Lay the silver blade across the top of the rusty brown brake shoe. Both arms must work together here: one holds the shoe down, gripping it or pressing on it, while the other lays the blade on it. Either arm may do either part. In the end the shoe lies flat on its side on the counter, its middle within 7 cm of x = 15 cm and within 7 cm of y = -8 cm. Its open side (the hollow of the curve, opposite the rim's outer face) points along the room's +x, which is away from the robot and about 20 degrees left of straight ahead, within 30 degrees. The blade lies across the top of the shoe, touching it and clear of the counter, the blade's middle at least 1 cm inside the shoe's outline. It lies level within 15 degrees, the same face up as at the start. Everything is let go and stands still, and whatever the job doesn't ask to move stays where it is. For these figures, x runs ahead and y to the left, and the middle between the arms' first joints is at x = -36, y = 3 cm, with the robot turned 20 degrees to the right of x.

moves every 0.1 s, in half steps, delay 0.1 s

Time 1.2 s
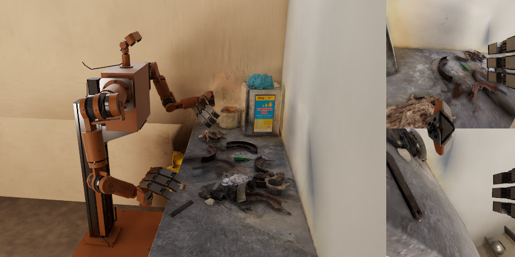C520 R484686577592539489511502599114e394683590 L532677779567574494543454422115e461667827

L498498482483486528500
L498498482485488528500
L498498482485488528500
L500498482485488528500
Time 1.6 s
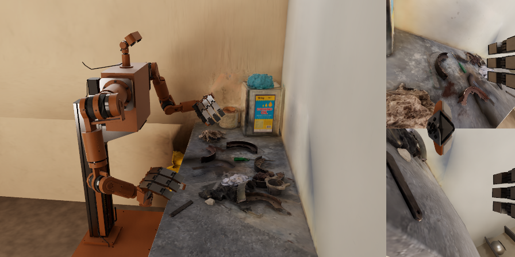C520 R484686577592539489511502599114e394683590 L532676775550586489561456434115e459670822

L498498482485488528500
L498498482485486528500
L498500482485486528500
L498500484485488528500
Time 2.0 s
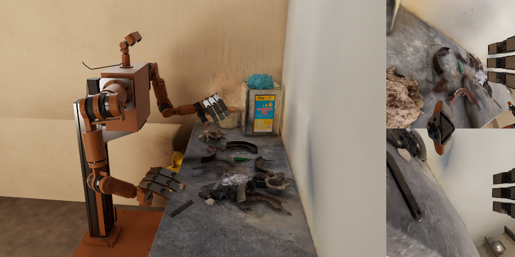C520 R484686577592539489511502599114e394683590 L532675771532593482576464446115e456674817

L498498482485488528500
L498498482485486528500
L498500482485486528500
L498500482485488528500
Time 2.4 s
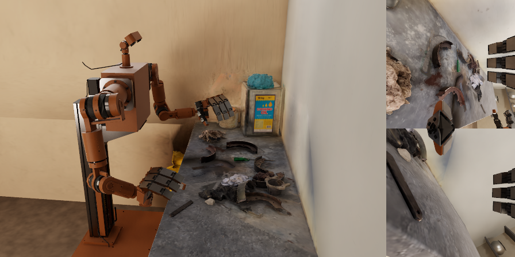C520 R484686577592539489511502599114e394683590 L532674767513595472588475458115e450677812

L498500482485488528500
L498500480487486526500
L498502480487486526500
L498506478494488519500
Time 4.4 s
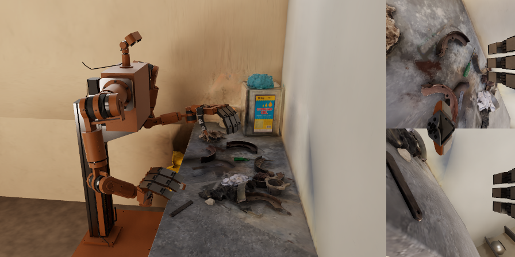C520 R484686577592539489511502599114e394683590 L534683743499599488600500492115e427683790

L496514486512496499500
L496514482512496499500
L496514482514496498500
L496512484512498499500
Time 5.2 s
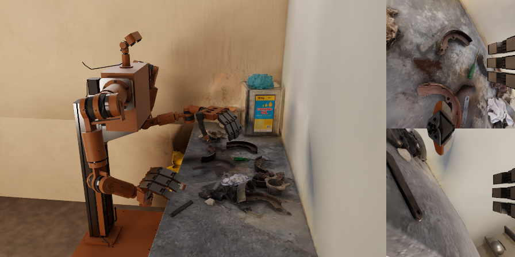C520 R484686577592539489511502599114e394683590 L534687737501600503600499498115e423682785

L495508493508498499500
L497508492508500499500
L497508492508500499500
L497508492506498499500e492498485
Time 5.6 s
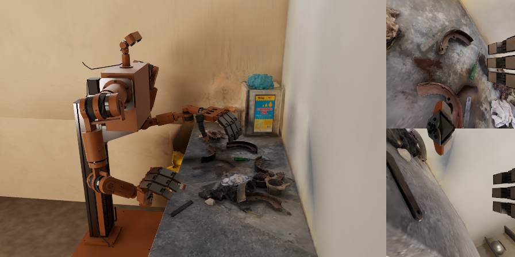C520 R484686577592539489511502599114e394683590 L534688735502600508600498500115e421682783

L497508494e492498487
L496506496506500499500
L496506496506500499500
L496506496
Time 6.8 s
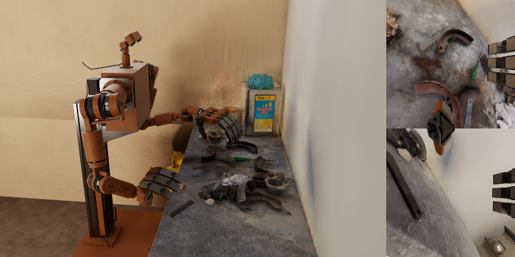C520 R484686577592539489511502599114e394683590 L534690731502599514600497503115e420681778

L498506498504500500500
L496506496
L496504498504500500500
L496502500e498502514
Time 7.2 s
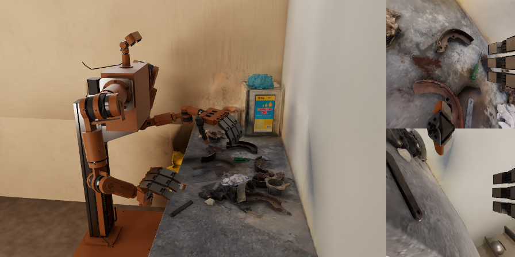C520 R484686577592539489511502599114e394683590 L534690731503599516600497504115e419681778

L496502500e498502516
L496504502
L496504502
hold
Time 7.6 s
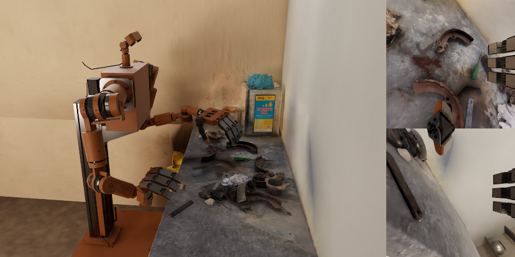C520 R484686577592539489511502599114e394683590 L534690730502599516600497504115e419681778

hold
hold
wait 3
L500502502502496500500
L500504502504492500500
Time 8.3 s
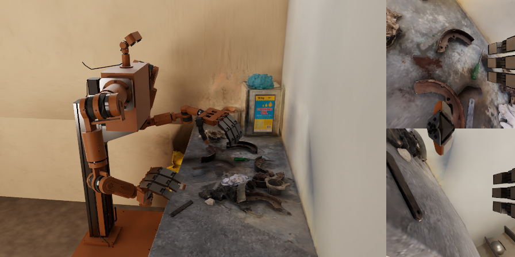C520 R484686577592539489511502599114e394683590 L534691731503598517600497504115e418681778

L497510506506486501488
L495514511508478503488
L495516513512472503489
L494520515515468504486e451478459
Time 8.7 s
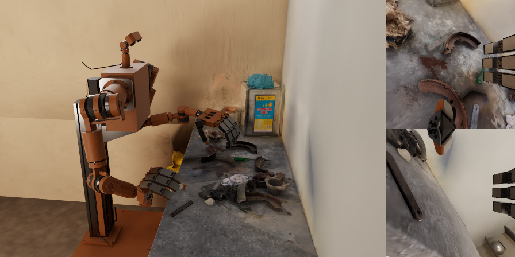C520 R484686577592539489511502599114e394683590 L534693732499597523599497516095e412678772

L494522517515466504490e449460423
L494520515515468504487
L491522511509474507494e468454427
L493522509507480505492e479486490
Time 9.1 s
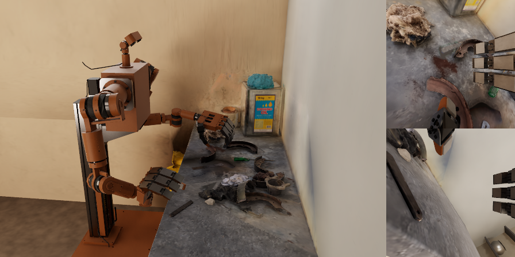C520 R484686577592539489511502599114e394683590 L532697735490595530593497538071e403669755

L497518508508484501500
L499516506506490499500
L498516504
L500514504500496502500e502516532
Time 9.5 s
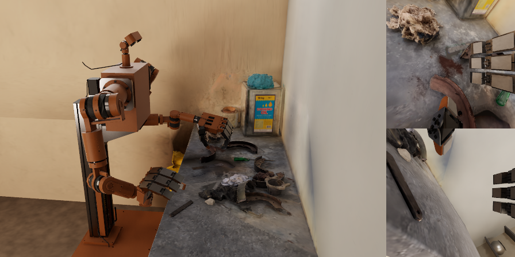C520 R484686577592539489511502599114e394683590 L532701736486593533589497546066e400668754

L500512504e502518534
L501512508506498499500
L500508502
L500506500500498500493
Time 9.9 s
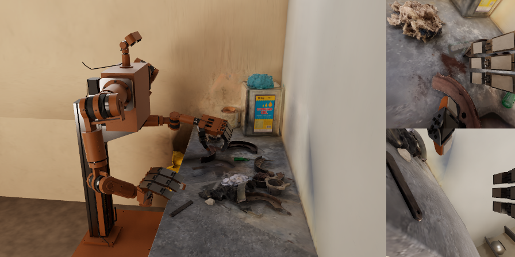C520 R484686577592539489511502599114e394683590 L531704736484593533588498548066e400670759

L500506502500498500493
L500508502e501512526
L500506502e501514530
L500506504
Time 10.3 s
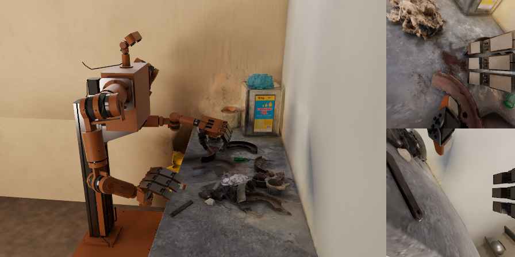C520 R484686577592539489511502599114e394683590 L531706736484593533587498548058e400671761

L500504502
L502504502
L502504502
hold
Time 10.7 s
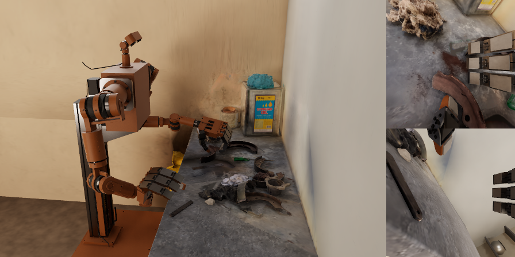C520 R484686577592539489511502599114e394683590 L531707737484593534588497548058e400672764

L500502500500500498493
L500504500500500498493e500506516
L500504502
L500502502
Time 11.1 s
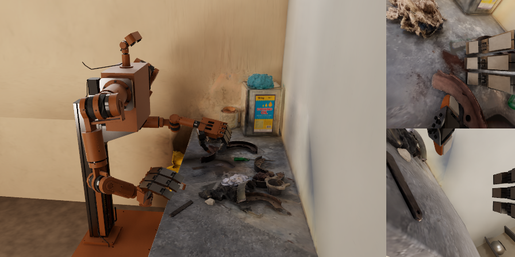C520 R484686577592539489511502599114e394683590 L531708737485593534588497548051e400673766

L500504500
L500504502502498500490
L500502502502498500490
L500500500500500500493e501504512
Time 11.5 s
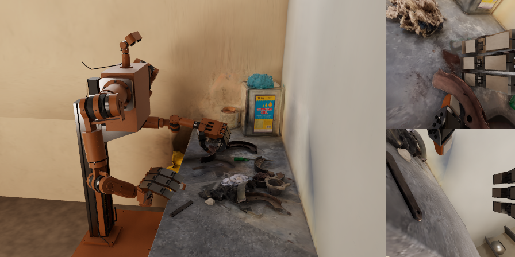C520 R484686577592539489511502599114e394683590 L531709737485593534588497548039e400673767

L500502502500500500491e504506514
L500502504502500500496
L500500502502500500495
hold
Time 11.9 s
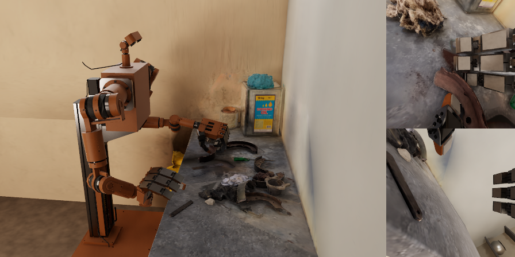C520 R484686577592539489511502599114e394683590 L531710736484593533588497548024e401674768

hold
hold
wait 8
L502500498500504500500
L504500496500508500500
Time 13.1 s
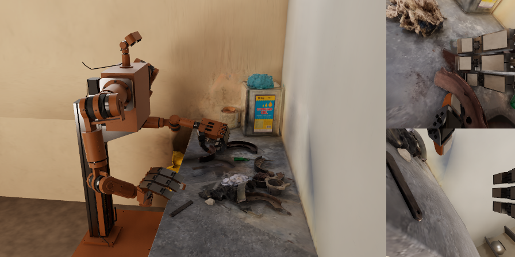C520 R484686577592539489511502599114e394683590 L531710736485593534588497548025e401674769

L507498495498518500500
L511498493498526500500
L513498490500532500500
L515498488500536500500
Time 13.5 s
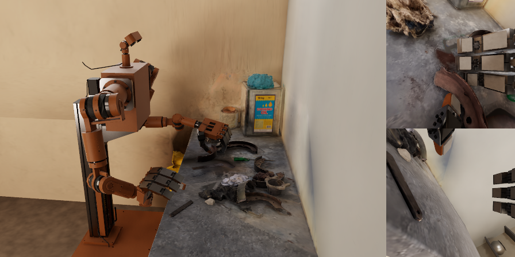C520 R484686577592539489511502599114e394683590 L533710735490593536594497535025e408678781

L517498490500538498500
L517500492502538500500
L515500492500536500500e590488598
L515498488500538500500
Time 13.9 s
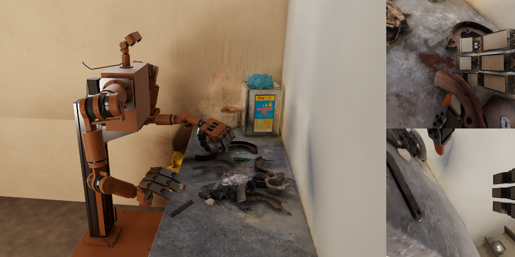C520 R484686577592539489511502599114e394683590 L537709733501593537600496508025e425681804

L510498485498538502500
L510494485498538502500
R500500502 L506498485498538502500
R500498502500498502500 L506498483498538500500
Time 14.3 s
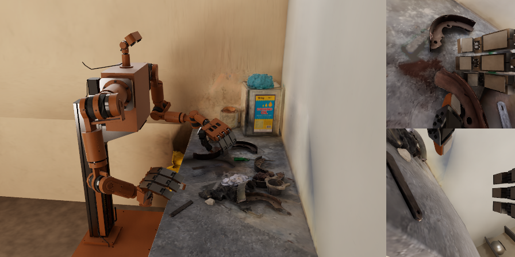C520 R484686577592539489511502599114e394683589 L539709730511593536598496479025e441677815

R503494508496492504500 L508496483498536500500
R506492515495486507500 L506494483498536502500
R508488519495482511495 L506492485500532502500
R510486521495482513495 L505492487500528500500
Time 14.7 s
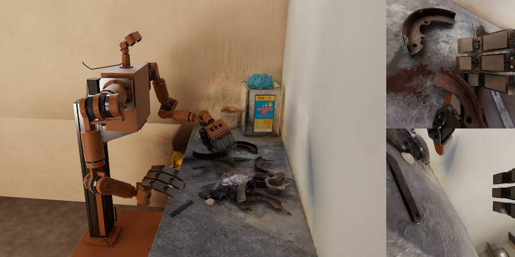C520 R486685579591542494504504600111e391682586 L540709726520593531589497454025e454674815

R508488521493482511500 L503494492500526498500
R508486519493482511500 L501496492500524500500
R508486521493480513500 L501496490500524502500
R509486523493480511500 L501494490498524500500
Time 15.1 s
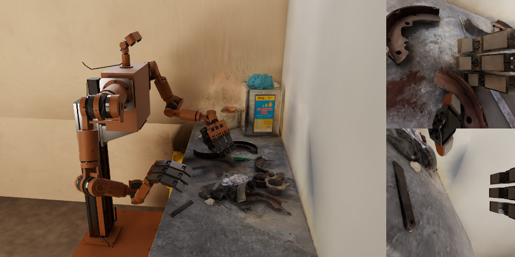C520 R488682584587550504490508599109e384680578 L540709724526593527578496438025e464670812

R506492513497488506500 L502494496498514500500
R506492513497488508494 L500496496500514500500
R508488519493482511494 L499498492500522500500
R509486523493480513500 L501494490500524500500
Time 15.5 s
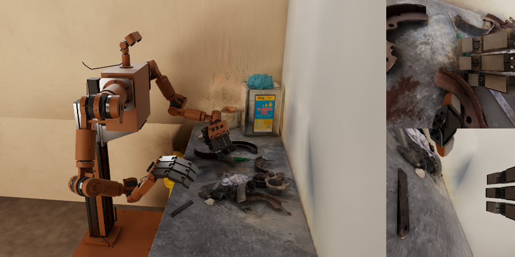C520 R490680588582555512478510597103e380677571 L540709722530593523569496428025e471667809

R504490514497488508500 L502494496500514500500
R506492515495486509500 L502494496500514500500
R508486519493482511500 L499498494500520500500
R509486523493480511500 L499498494500520500500
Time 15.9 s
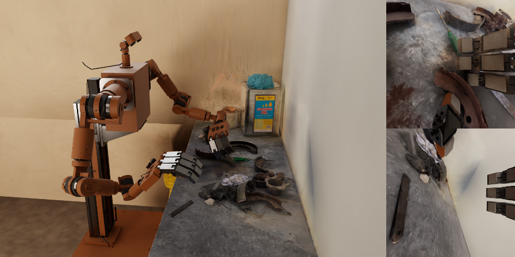C520 R491677591576562519466512593103e377673564 L540709720532593519558496419025e478663804

R506492513497488506500 L502494498500512500500
R506490513497488506494 L502494498500510500500
R508486521493482511494 L500498498500510502500
R509486523493480513500 L500496496500510502500
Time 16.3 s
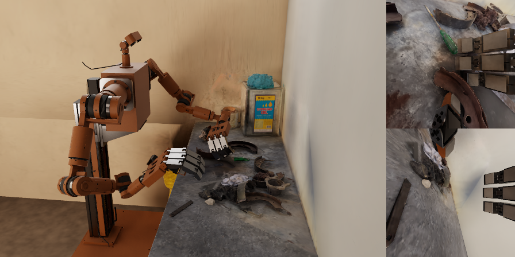C520 R493675595569567526455513588096e375669557 L539709719534593515550496413025e484658800

R504490514497488508500 L500496500500508500500
R504492514495488509500 L500496502500504500509
R508488521493482511500 L500496502500502500509
R509486523493480511500 L500496502
